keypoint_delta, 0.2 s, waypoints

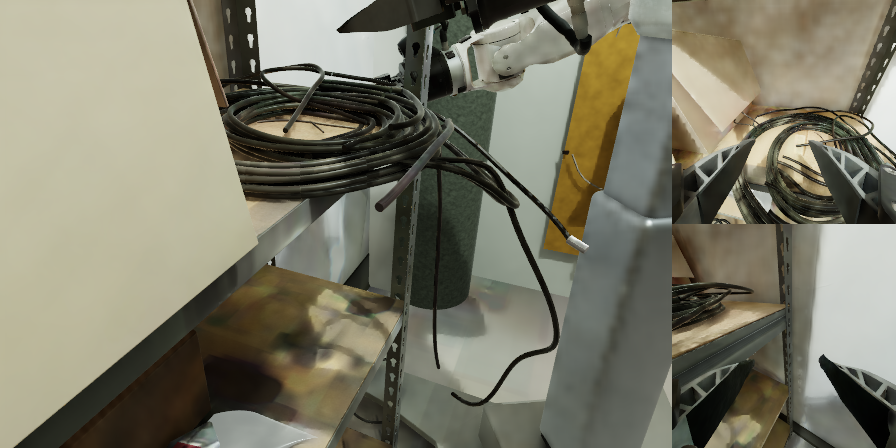R 33 204 822, -95 29 -9, -9 4 100, 78. L 23 44 460, -90 35 26, 27 0 96, 66. Camera 170, 0 46 89, 100 1 0

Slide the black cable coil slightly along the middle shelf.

L471508492517530498513528512
